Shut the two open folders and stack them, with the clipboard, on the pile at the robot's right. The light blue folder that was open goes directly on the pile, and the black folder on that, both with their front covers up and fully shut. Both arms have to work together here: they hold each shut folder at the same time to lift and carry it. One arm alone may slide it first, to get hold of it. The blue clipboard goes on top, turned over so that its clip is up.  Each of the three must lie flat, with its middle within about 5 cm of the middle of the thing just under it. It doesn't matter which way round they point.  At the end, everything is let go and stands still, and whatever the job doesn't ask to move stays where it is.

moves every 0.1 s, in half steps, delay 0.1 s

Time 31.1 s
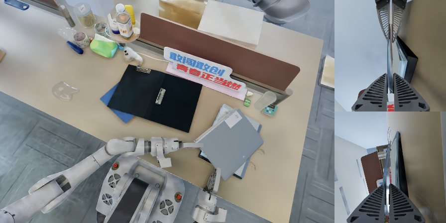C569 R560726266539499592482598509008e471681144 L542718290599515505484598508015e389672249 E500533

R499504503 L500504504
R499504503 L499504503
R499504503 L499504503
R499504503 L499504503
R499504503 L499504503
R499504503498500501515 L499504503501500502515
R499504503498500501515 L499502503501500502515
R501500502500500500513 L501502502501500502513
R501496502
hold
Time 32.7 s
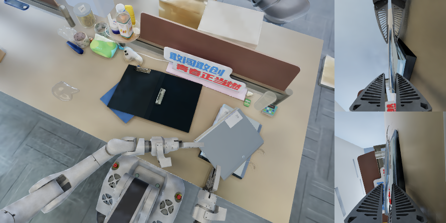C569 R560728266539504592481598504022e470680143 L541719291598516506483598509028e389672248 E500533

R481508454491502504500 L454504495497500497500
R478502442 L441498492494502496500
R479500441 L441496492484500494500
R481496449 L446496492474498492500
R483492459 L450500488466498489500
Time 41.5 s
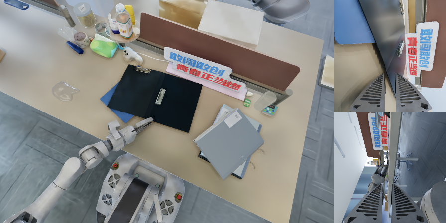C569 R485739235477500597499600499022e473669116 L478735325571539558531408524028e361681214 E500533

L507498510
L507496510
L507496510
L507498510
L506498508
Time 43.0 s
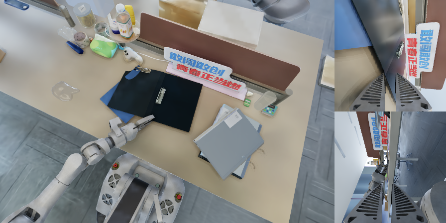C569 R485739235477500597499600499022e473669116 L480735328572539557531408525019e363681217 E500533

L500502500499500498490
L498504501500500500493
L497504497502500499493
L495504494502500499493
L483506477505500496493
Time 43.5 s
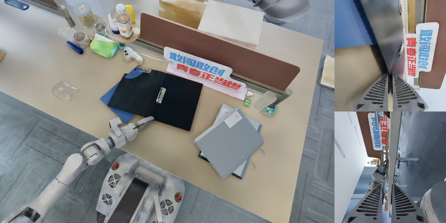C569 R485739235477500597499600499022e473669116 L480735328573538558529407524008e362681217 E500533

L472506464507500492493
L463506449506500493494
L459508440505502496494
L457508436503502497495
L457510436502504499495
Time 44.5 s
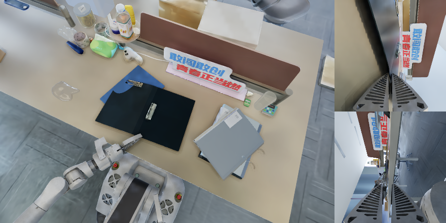C569 R485739235477500597499600499022e473669116 L465735304577527558521404518005e347675197 E500533

L458508433505506496496e474476457
L458512433506504493496e479478459
L462514432504504489496
L460516433507504490497
L460516437509504491497
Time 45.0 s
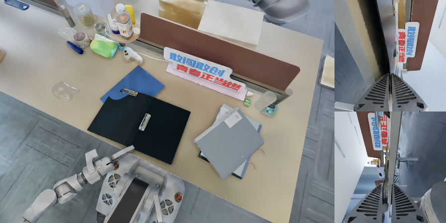C569 R485739235477500597499600499022e473669116 L455734288581517556513402511004e341669188 E500533

L473514462505502496497
L477516469503500497498
L475514465506500493498
L475516465506500493498
L479516474505500496498
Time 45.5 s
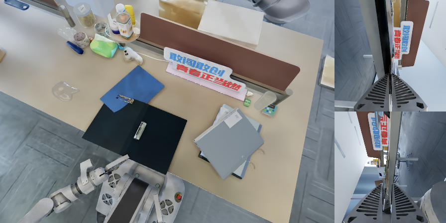C569 R485739235477500597499600499022e473669116 L450736277583508555506400506002e339667186 E500533

L482514480505500496498
L486512484505500496498
L488508488
L491506491504500498499
L492506493
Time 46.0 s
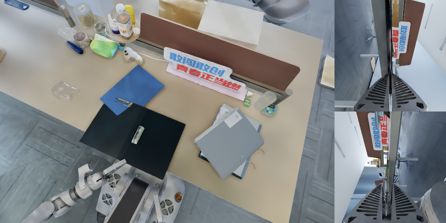C569 R485739235477500597499600499022e473669116 L447738273583503556501400503002e339668187 E500533

L493506494
L493504494504500498499
L491504491
L493504494
L497502497
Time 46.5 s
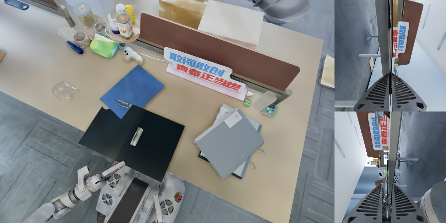C569 R485739235477500597499600499022e473669116 L445739271583501555500400502002e340669188 E500533

hold
hold
hold
hold
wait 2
R500498500500500500522 L495500503502498499540
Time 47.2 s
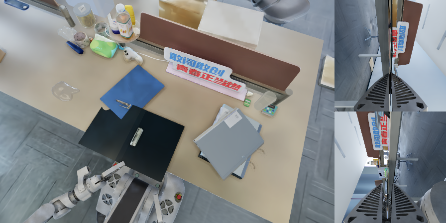C569 R485739235477500597499600499022e473669116 L445739271583500556500400501002e340668187 E500533

R500498500500500500522 L491500504503498501540
R500498500500500500512 L478500515508494507535
L465500525511492515512
L450498534516488519505
L442498536516486521500
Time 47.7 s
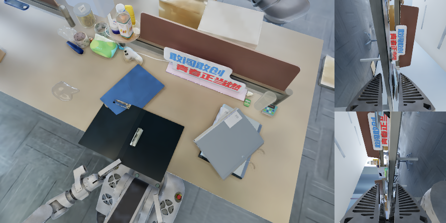C569 R485739235477501597500600499042e473669116 L439739274581502559506400495045e339667186 E500533

L436500538517484523500
L438500537519484522500
L436498538519484522500
L437498540518484520500
L443494535517484523500
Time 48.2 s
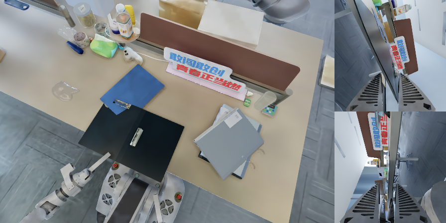C569 R485739235477500597499600499042e473669116 L423739284571506570527406480045e337664180 E500533

L449490532518486525500e506492471
L465474520519492527500
L481462511518496529500
L495450503520500533500
L501446497520502535500
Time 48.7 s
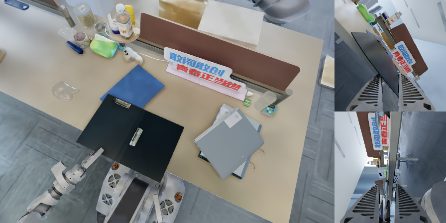C569 R485739235477500597500600499042e473669116 L415734289565510576550419468045e336660174 E500533

L508444494520504535500
Re511498495 L514444491519504535500
Re510498493 L519446489520504535500
R497504499 L522448485521504532500
L528452485521506532500
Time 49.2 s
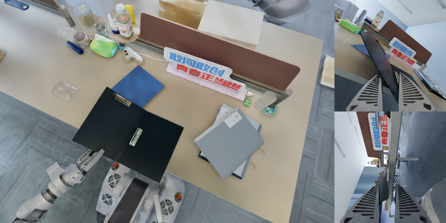C569 R485739235477500597499600499042e474669115 L418722287564517575569443455046e331652168 E500533

L530454484521506532500
L535456481521506532500
L538460482521506532500
L540466482522506529500e510490478
L543472478522506529500e512496479
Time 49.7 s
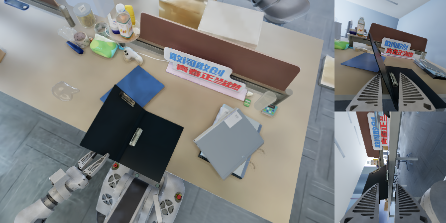C569 R485739235477501597500600499042e474669115 L428711282563521575578479441046e330646163 E500533

L544478480524506529500
L544482482524508529500
L546486485526510528500
L545490488525510526500
L548496489527512525500
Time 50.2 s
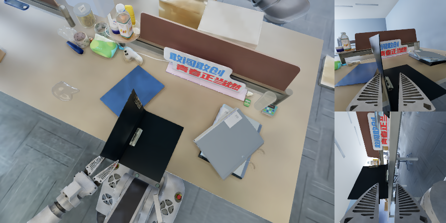C569 R485739235477501597499600499042e474669115 L440706276564521574573513433046e332647161 E500533

L548502489527512525500
L548510489529512524500
L546514490531512523500
L543518489530512522500
L543518489531510519500
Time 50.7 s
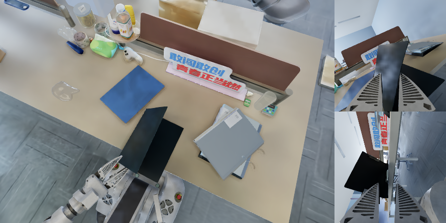C569 R485739235477501597499600499042e474669115 L453708271569517570558545432046e335653165 E500533

L541524490533510520500
L539526489535510519500
L533530491534510517500
L533534489534510517500
L529536491536510516500
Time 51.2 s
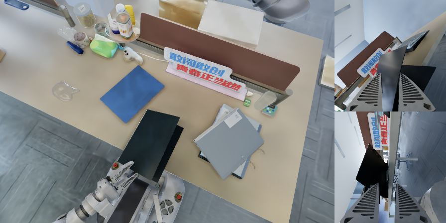C569 R485739235477501597499600499042e474669115 L464715266574510567541572444046e339661172 E500533

Re508498494 L525540493535508515500
Re508498494 L516538491536506516500
L510536489536506516500
L494528478533502518500
R500500500 L482520471532500521500
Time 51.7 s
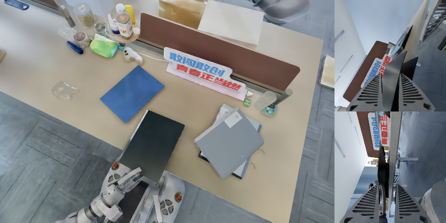C569 R485739235477500597499600500042e475669114 L469724261578502563526590465046e343668180 E500533

R498500505 L464516479526498519500
R496500511 L450518492521498517500
R492498521 L438520513517498514500
R487496530 L434520528514498511500
R487494534500498500500 L432520534514498511500
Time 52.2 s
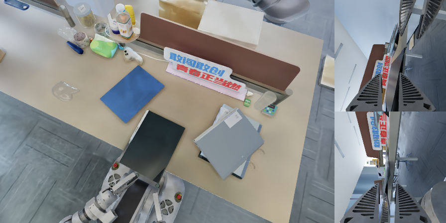C569 R484739237477501597500600499042e475669115 L459729257578501563511598486046e340666181 E500533

R487494534 L434518533516500510500
R483494534 L438516533516500510500
R481496535 L441516534514500511500
R482496541 L466510536510498508500
R483496545 L487506534509498505500
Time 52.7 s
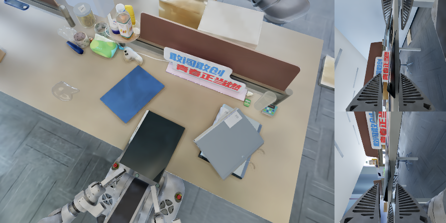C569 R482739246477502597500600498042e473671118 L445735264578501562502600496046e335665186 E500533

R488496532 L497500526505500502500
R488496527 L506496523
R487498528 L514494520
R487496528 L517494518
R489496525 L516492517
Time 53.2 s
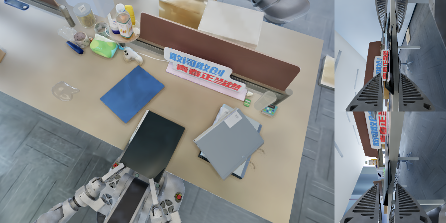C569 R480739253477501597500600498042e472673122 L445736269578501562500600498046e336666189 E500533

R490498520 L513492514
R491498513 L509494509
R490500511 L509494509
R490500511 L509494509
R490500511 L509496509
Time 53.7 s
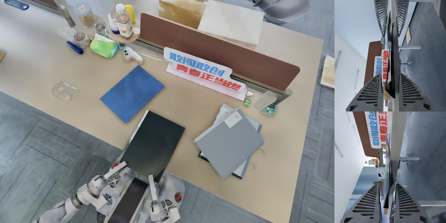C569 R479739257477501597500600499042e472674124 L448735271578501562500600499046e337667190 E500533

R492500510 L509496509
R492500510 L509496509
R492500506 L505496506
R493502503 L503496503
R494502501 L501496502
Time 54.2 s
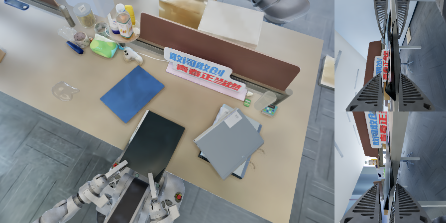C569 R478738259477501597500600499042e471675125 L449735272578501563500600499046e338668190 E500533

R494500501 L501496502
R494500501 L501496502
R494500501 L502496504
L501496502
hold
